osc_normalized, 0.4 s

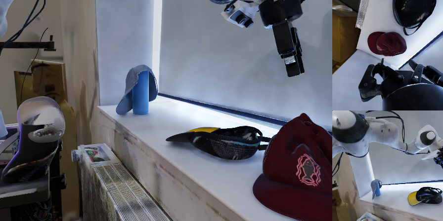R 678 -507 219, 18 -26 -95, 82 57 0, 87. Camera 207 -916 250, 39 90 -19, 92 -39 1

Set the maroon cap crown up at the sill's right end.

[0.000, -0.001, -0.001, 0.000, 0.000, 0.000, -1.00]
